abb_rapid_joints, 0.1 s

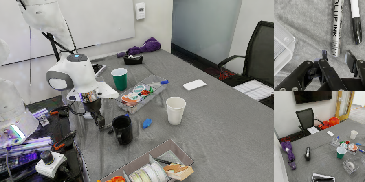R joints -20 16 4 -166 19 185 135, 314 -118 36, 5 -1 -100, 14 -99 2, 40. Camera 244 -727 617, 34 75 -57, 89 -45 -6
MoveAbsJ [-20.1,16.0,4.4,-165.6,19.1,185.3,135.5], vmax, fine, tool0;
g_MoveTo 39.5;

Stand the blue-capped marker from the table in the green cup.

MoveAbsJ [-23.6,21.1,6.9,-163.0,17.7,187.4,134.5], vmax, fine, tool0;
g_MoveTo 40.0;
